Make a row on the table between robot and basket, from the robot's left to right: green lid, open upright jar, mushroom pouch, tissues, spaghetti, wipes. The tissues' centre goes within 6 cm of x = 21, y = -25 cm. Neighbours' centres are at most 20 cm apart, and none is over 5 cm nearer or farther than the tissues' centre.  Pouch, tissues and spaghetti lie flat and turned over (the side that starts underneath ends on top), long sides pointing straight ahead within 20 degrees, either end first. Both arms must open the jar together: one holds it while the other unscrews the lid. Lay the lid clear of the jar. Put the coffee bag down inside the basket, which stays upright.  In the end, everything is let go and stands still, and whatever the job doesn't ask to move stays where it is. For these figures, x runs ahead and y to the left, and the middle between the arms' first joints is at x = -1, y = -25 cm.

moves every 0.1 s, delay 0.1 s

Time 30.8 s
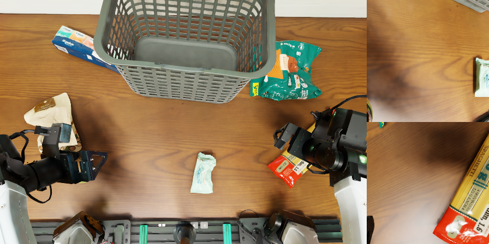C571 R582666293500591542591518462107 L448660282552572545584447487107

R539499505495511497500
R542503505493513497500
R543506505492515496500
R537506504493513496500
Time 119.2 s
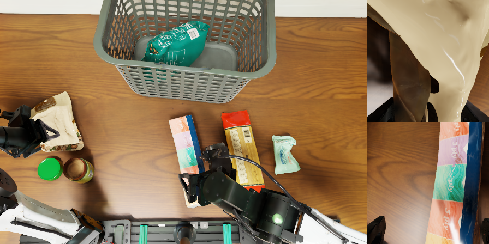C571 R514666273447570547585539536085 L408688300543588522576452544055

R495498493525459486500 L498473501
R493497493525461483500 L495473503502500503490
R494497495523466485500 L492471507504500505490
R495496497520472488500 L492470507504500505490
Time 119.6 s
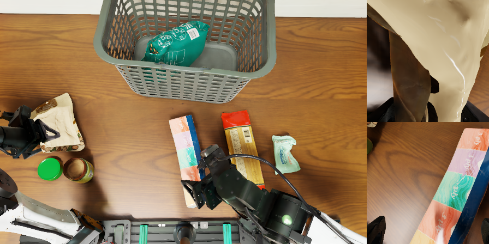C571 R514666272442568544574520564085 L410685299546587519574451546055

R495495498518476491500 L492471507504500505490
R496495498515479493500 L492473506504501505490
R496496498513482494500 L493475506504501505490
R496497498511483494500 L493476506504501505490
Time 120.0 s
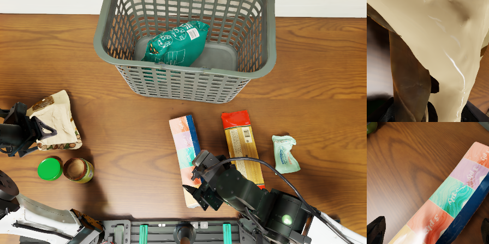C571 R514666272442568544559498581085 L410681299546587519574451546055

R496498498510484494500 L493476505504501505490
R496497498510484495500 L493475505504501505490
R496495498507487497500 L493478505504501505490
R496495498519475489500 L493481505505501505490
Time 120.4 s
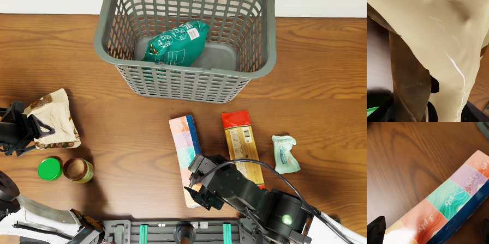C571 R514666272441568544550487586085 L409678299546587519574451546054

R495495497530461481500 L494483505504501505490
R495495497540450474500 L494483504504501505490
R495495497545444470500 L494483504504501505490
R495495498548441469500 L494483504504501505490
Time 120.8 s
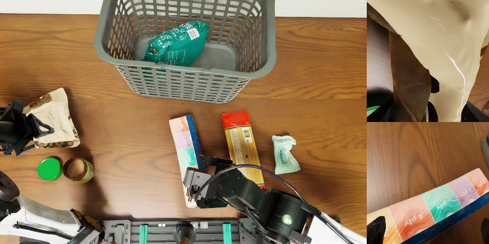C571 R514666272441569543508452587085 L409677299546587519574451546054

R495494498549440468500 L495487504504501504490
R495494497536455477500 L497493502502501503490
R494494497522471487500
R494494498511484495500
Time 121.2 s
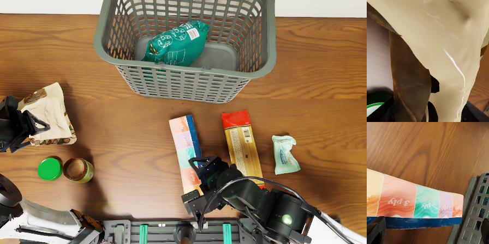C571 R514666273442569543457429556085 L408674301542588522576452544054

R494494498506490499500
R494494498503493501500
R494494498502494502500
R495495498500496502500
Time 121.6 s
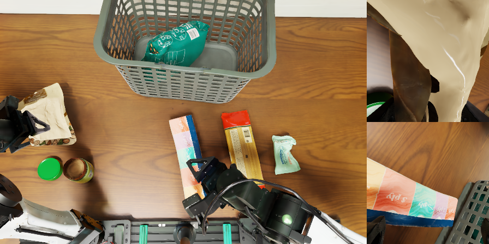C571 R514666273441569542452428550085 L408674300542588522576453544054

R496496497499497502500
R497496498
R498496500
R499496501
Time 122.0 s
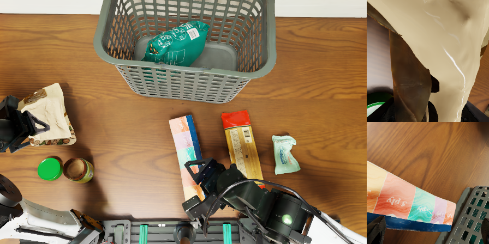C571 R513666272439569540451428549085 L408674300542588522576453544054

R499496502
R499496502
R499496502
R500498501
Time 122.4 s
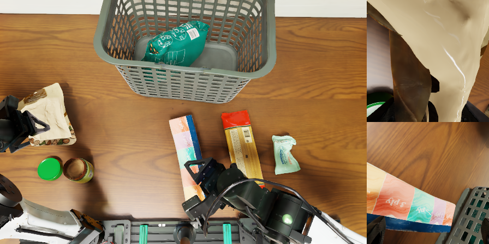C571 R513665272438568540451428549085 L408674300542588522576453544054

hold
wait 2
L508497498503493495490
L516495495506487491490
L524492491509481487490
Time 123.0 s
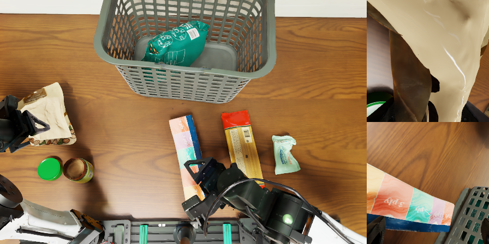C571 R513665272438568540451428549085 L409673300542588524576452544054

L528491490510478483490
R500497507499495506500 L531485487512479481490
R499494514499490512500 L534480486513481481490
R498499507499488509500 L527484491511486484490
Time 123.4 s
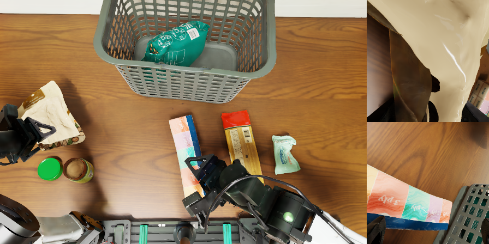C571 R513661278435563542459424550085 L418667296545578544561438549054

R498507497498482507500 L527485492510494487490
R498508496499480508500 L531487489510501489490
R499506499500480510500 L534486486510505491490
R499507499502477511500 L538487486510512494490
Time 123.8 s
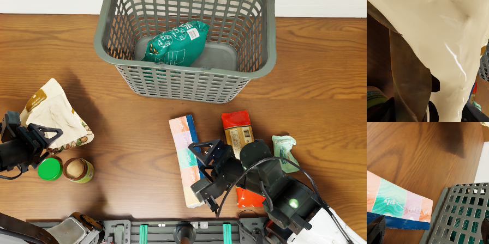C571 R513658282425554538463418544085 L426661293548571552555430544054

R499506501503475513500 L540491487510518496490
R499504501506473515500 L542497487508523498490
R498502498508472515500 L544500489508525499490
R497502495510472515500 L545503489507526500490
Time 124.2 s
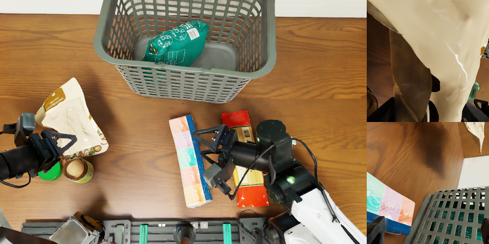C571 R514657291413540529469410532085 L437656289558567547562426528054

R497500494512473516500 L546506488505525499490
R495499493513475515500 L547508488503524499490
R494500491512477513500 L546510488501522499490
R495502488507482509500 L534510490500516498490
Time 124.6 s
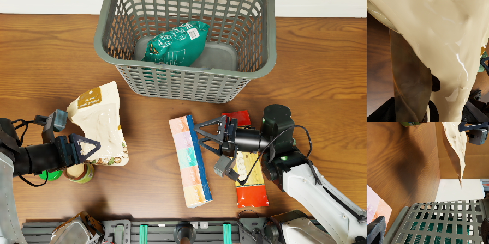C571 R513655295403520512480402508085 L455656285569567529570428500054

R495503489507484508500 L533511490498514498490
R493500492510485508500 L537513490497514498490
R493503494508487507500 L537512489496513498490
R489504492506489506500 L537511487494511498490
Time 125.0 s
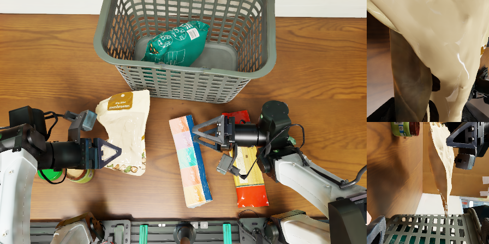C571 R511654295401511502489401491085 L467657283572567518569430483054

R484504491504490505500 L539510487493510499490
R480507490501490503500 L542509485493511500490
R485509490497492501500 L527509488491505499490
R492506493496495500500 L511511491490499499490
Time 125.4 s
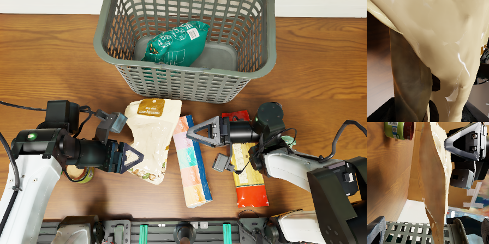C571 R507653295400505495496402481085 L478657281573568508567431470054

R496505494496497500500 L502511495491496499490
R497504494497498500500 L501511496493497499490
R497505494497498499500 L501511496494498499490
R487506493497498499500 L500511496495499499490
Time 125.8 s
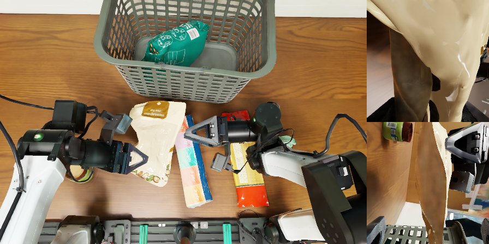C571 R506653295400505494497402482085 L480657280573568506567430474053

R478506493497498499500 L500508497496499500490
R472505497 L501505499497500500490
R473502502 L500503500
R477501505500504500500 L500502499
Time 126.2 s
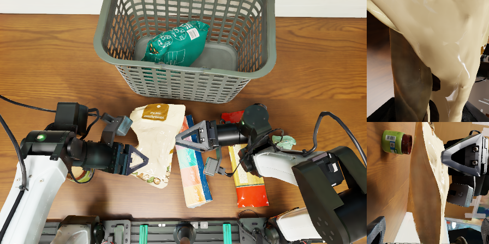C571 R498655291401505487497401484085 L480659279573568504567429477053

R485501506500504500500
R488502506500504500500
R489501505500504500500
R488501504500503500500
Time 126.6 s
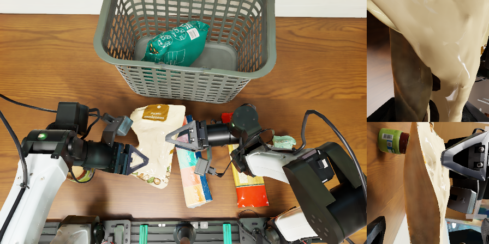C571 R493655291401505488497401484085 L480660279573568504567429477053

R489501504500503500500
R491501504500503500500
R491501504
R491501504
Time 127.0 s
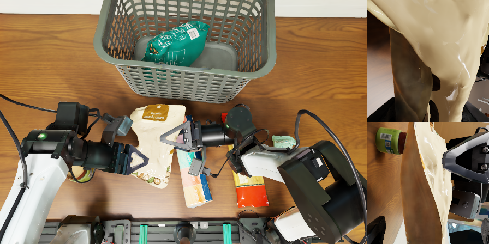C571 R490655291401505489496401484085 L480660279573568503567429477053

R492501504
R495501503
R497501503
R498501503500502500460
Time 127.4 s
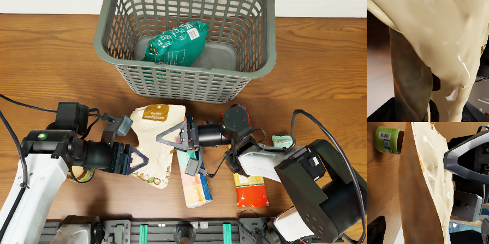C571 R489655291401505489496401484085 L480660279573568503567429477053

R498501503500502500460
R498501503500502500460
R498497502501501501460
R499497502501501500464
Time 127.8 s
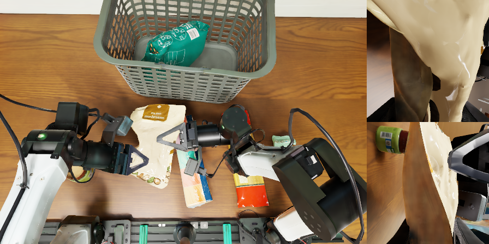C571 R488656291401505490496401485030 L480660279573568504567429476053

R500499502501501500470
R500499502501501500471
R500499502501501500471
R500499502
R500499502
R500499502
R500499502
R500499502
R500499502
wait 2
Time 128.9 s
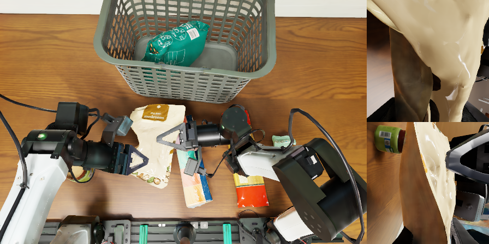C571 R488656291401506490496401484030 L480660279573568504567430476053

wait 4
L501500500500499499531
L501500500500499499531
L501500500499500499524
R501500494
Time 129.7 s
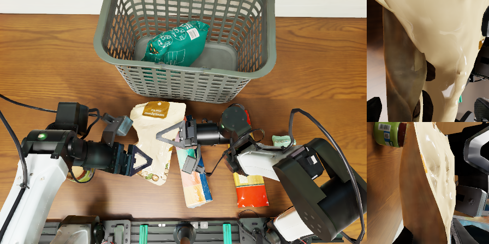C571 R488655294400506494495401483030 L480659279574567503566429477082

R501500492499496500490 L488491499
R501500492499496500490 L477481499
R501500493499497500490 L472474505505501501500
R501501493499497500490 L469471512514503505500
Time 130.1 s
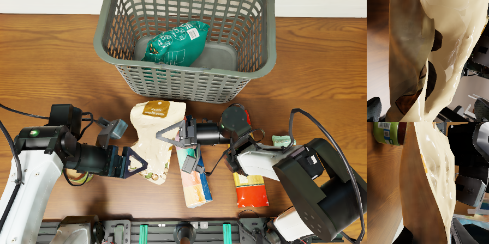C571 R488655294400506494496401483030 L475656276575567500566426485082

R501501494 L465472509516504510500
R501501496 L472481508514504510500
R501502497 L468492508515504515500
R501502498 L462499506515503519500
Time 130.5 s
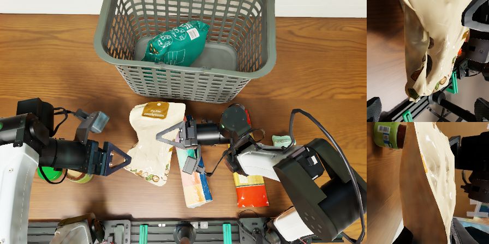C571 R488655293400505492496401483030 L468649278572570506569431478082

R501502498 L454503507517502523500
L451507506517503525500
R500486500 L455509506515503524500
R500470500 L459510506513503523500
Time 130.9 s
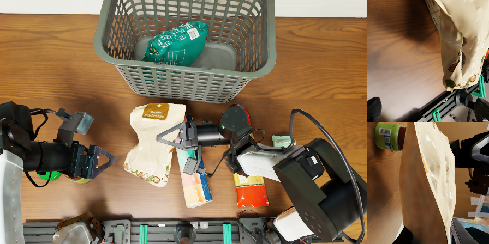C571 R488656292401506491495401486030 L455651280556581518581450470082

R499455501 L463511504511503521500
R498463504481502501490 L463511503511502521500
R497477506457503499490 L462511502511501522500
R497494505435503495490 L466502501511501524500
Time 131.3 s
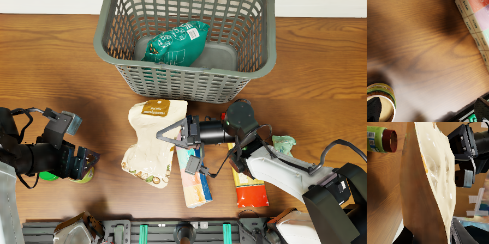C571 R489646291401506491495400494030 L446653282542586529588469464082

R497496506425504494490 L471494499511501524500
R497495506426504495490 L479480498508500520500
R497495506429504495490 L484469497505499515500
R497496506440503496490 L487465499503499511500
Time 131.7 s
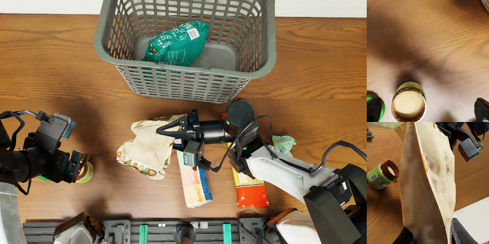C571 R489646291401505491491420559030 L440651282526588539592490461082

R497496507437504496490 L489473502503499509500
R497496507431504495490 L491486501502499507500
R497496507424504495490 L492494500501499505500
R497496507421504494490 L493494500500499504500
